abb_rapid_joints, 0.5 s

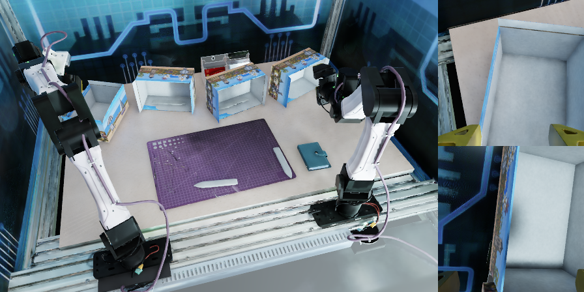R joints -16 92 32 49 -14 73, 431 -382 152, 98 -2 -20, -20 -23 -95, 71. L joints 22 116 105 -38 27 27, 522 432 202, 70 -20 -68, -27 -96 0, 42. Camera -438 176 856, 67 -16 -73, -24 -97 -1
T_ROB_R: MoveAbsJ [-16.0,91.9,31.8,48.7,-14.3,73.2], vmax, fine, tool0;
T_ROB_R: g_MoveTo 70.8;
T_ROB_L: MoveAbsJ [22.2,115.5,104.9,-37.9,27.0,26.6], vmax, fine, tool0;
T_ROB_L: g_MoveTo 41.9;

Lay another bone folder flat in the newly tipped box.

T_ROB_R: MoveAbsJ [-14.4,76.0,33.1,8.9,-21.4,49.6], vmax, fine, tool0;
T_ROB_R: g_MoveTo 64.0;
T_ROB_L: g_MoveTo 42.8;
